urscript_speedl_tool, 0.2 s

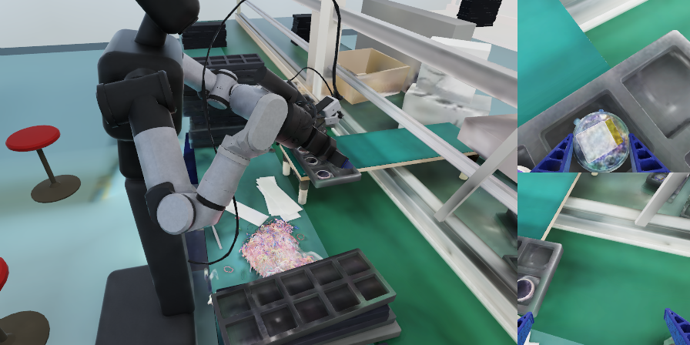R 196 441 699, 72 57 39, 49 -2 -87, 103. L 263 626 977, 69 68 -25, -33 -1 -94, 45. Camera 787, 0 58 82, 100 0 0

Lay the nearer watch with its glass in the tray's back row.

speedl(in_tool([0.000, 0.000, 0.000, 0.00, 0.00, 0.00]), a=5) # right
rq_move(0) # right
speedl(in_tool([-0.004, -0.004, 0.002, 0.03, 0.00, -0.03]), a=5) # left
rq_move(114) # left
